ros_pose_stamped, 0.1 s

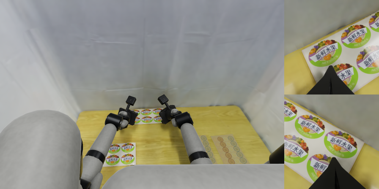R 563 -39 35, 58 41 -71, 58 -82 0, 0. L 556 126 36, 63 -31 -71, -44 -90 1, 0. Base. Camera 63 64 704, 70 1 -71, 0 -100 -1
right_pose: {position: {x: 0.5631, y: -0.0390, z: 0.0351}, orientation: {x: -0.880, y: -0.279, z: -0.367, w: 0.114}}
right_gripper: {position: 0.0000}
left_pose: {position: {x: 0.5561, y: 0.1260, z: 0.0359}, orientation: {x: 0.901, y: -0.206, z: 0.371, w: 0.088}}
left_gripper: {position: 0.0000}
base: {forward: 0.0000, left: 0.0000, turn_left: 0.000}

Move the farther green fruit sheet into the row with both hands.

right_pose: {position: {x: 0.5649, y: -0.0402, z: 0.0221}, orientation: {x: -0.881, y: -0.279, z: -0.364, w: 0.114}}
left_pose: {position: {x: 0.5586, y: 0.1249, z: 0.0243}, orientation: {x: 0.901, y: -0.207, z: 0.370, w: 0.089}}
base: {forward: 0.0000, left: 0.0000, turn_left: 0.001}
